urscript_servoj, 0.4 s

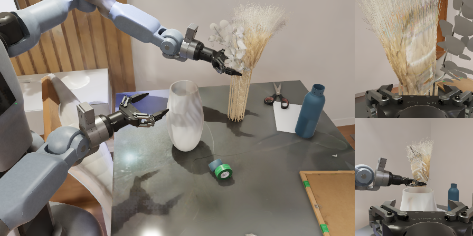R joints 0 59 -59 115 59 3 33, 476 191 251, 62 78 0, 78 -62 0, 103. L joints 140 18 -87 -78 -98 -14 6, 722 471 233, 97 -17 -18, -17 -99 1, 102. Camera 710 -535 816, -18 75 -64, 97 22 -2
servoj([0.0006, 1.0221, -1.0239, 2.0100, 1.0254, 0.0471, 0.5788]) # right
rq_move(0) # right
servoj([2.4464, 0.3215, -1.5146, -1.3547, -1.7130, -0.2408, 0.1056]) # left
rq_move(2) # left

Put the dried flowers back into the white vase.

servoj([2.4524, 0.3312, -1.5162, -1.3415, -1.7168, -0.2431, 0.1105]) # left
rq_move(0) # left
